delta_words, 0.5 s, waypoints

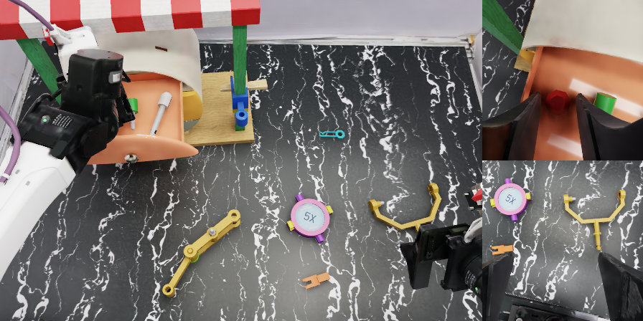R 293 618 173, -15 57 81, 98 0 18, 89. L -239 624 416, -29 58 76, 93 -1 37, 36. Camera 853, 0 90 44, 100 0 0

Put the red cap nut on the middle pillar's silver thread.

R right 0 open 1 L right 1 up 2 near 1 tipaway 0 close 36
